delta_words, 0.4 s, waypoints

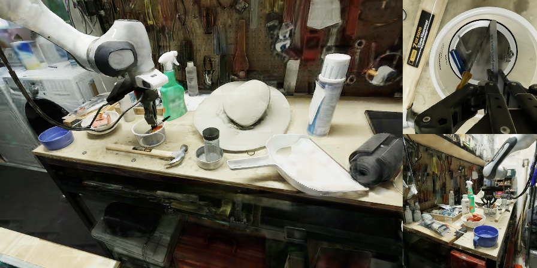R -202 390 632, 0 100 0, -10 0 99, 8. Camera 438, -4 57 82, 100 8 0

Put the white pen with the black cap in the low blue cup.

R up 4 near 1 tipaway 0 close 8
